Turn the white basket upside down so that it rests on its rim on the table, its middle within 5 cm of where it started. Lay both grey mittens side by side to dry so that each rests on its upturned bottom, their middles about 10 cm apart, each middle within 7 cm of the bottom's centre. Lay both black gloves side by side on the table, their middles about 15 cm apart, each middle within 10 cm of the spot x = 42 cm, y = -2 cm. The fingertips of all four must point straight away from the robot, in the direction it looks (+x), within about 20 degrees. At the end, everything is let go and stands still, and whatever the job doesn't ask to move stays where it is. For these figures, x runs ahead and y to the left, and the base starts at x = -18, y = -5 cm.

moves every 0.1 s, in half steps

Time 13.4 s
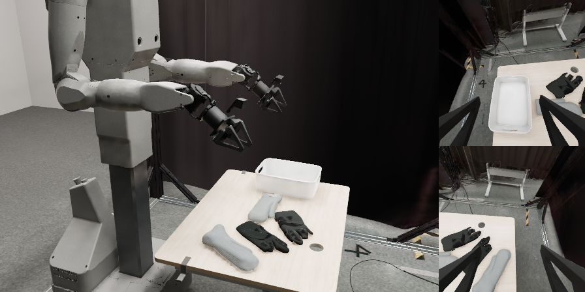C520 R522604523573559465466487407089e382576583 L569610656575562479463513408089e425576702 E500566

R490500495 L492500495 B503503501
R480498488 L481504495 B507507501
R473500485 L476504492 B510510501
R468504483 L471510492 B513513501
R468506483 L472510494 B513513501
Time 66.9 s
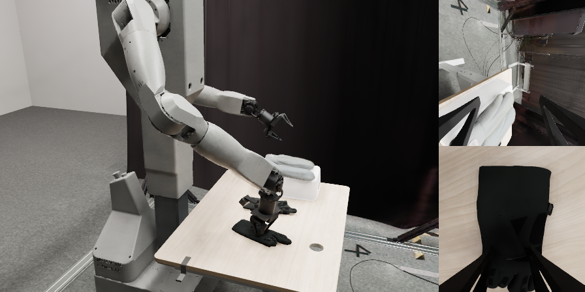C520 R540702564486599508558502582052e461585537 L584655711580554474550416482089e436609751 E500566

R507504576506452500500
R504504569504456501500
R506502564504458501500
R505502556504470501500
R503502544504480499500
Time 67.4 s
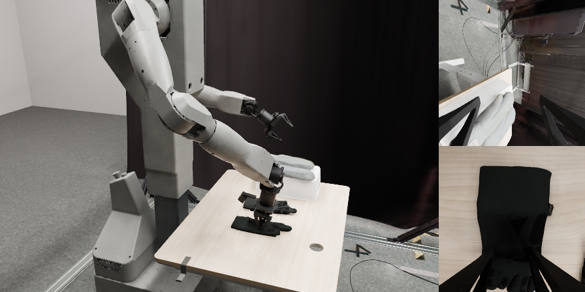C520 R540702575483599504528501596052e467585540 L584655711580554474550416482089e436609751 E500566

R501504525502490499500
R497504510
R498502507
R498502507
R498504507
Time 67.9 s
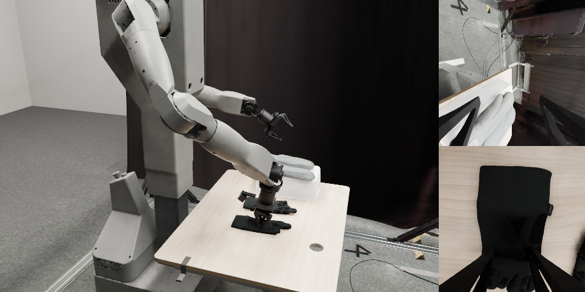C520 R541702578484599503524501597052e468585541 L584655711580554474550416482089e436609751 E500566

R496504508
R498502507
R498502505
R499502503
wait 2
R501490502
R500478500
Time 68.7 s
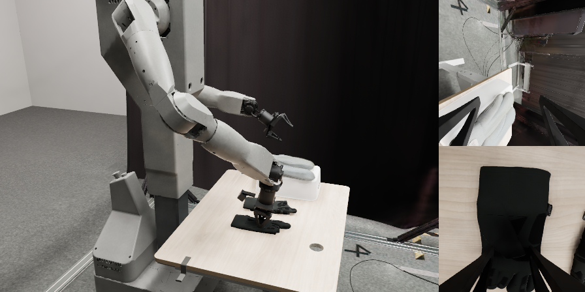C520 R540701580483598505524500597052e467584540 L584655711580554474550416482089e436609751 E500566

R499450496
R499430481
R491416457
R481412441
R457416422497502499538
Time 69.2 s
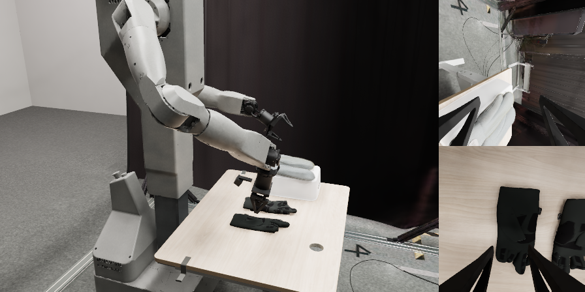C520 R535684577483598506523499597059e461576530 L584655711580554474550416482089e436609751 E500566

R443420412497502499538
R441422409497502499523e429426428
R444422412497502499505e429424434
R465434428
R477454449
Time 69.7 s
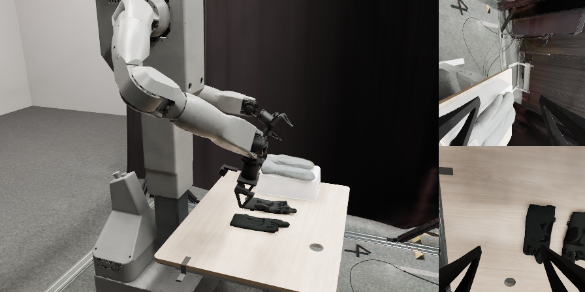C520 R522667559483598505524499597089e446562516 L584655711580554473550416482089e436609751 E500566

R492480477
R498492494
R505498496
R505498496
R504498494
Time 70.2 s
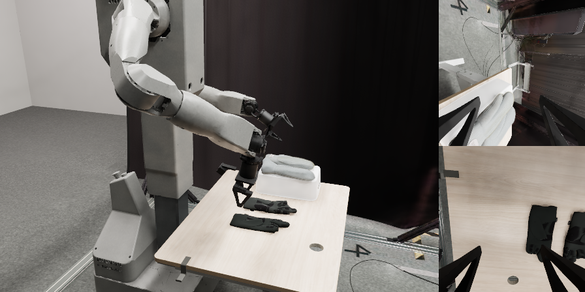C520 R521666558483598505524499597089e444560514 L584655711580554473550416482089e436609751 E500566

R505498496
R504500494
R503500497
hold
hold
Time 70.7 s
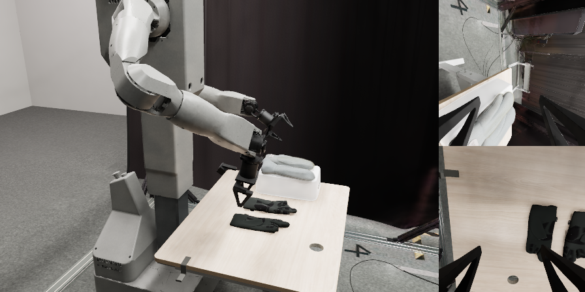C520 R521666558483598505524499597089e444560514 L584655711580554473550416482089e436609751 E500566

hold
hold
hold
hold
hold
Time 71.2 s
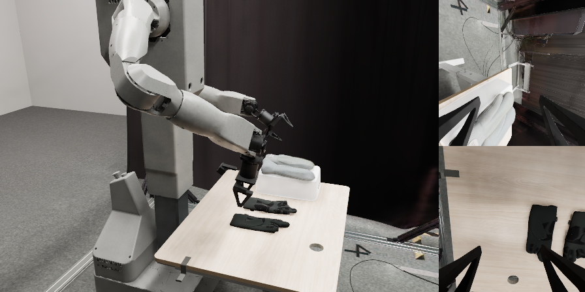C520 R521665558483598505524499597089e444560514 L584655711580554473550416482089e436609751 E500566

done
